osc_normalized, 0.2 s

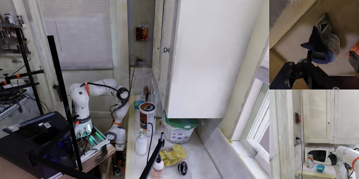R 117 -287 -302, -37 -33 -87, 92 1 -39, 70. Camera -361 -999 892, 60 65 -46, 73 -68 0

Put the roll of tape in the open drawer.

[0.110, 0.154, 0.147, -0.046, 0.000, -0.067, -0.59]
